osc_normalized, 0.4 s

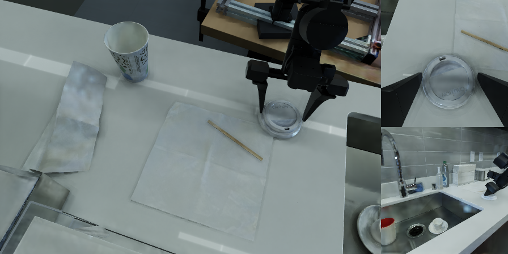R 437 -111 30, 57 -14 -81, -24 -97 0, 85. Camera 720 -320 516, -46 3 -89, 3 100 2

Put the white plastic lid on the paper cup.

[0.009, 0.000, -0.019, -0.006, 0.008, 0.002, -0.82]
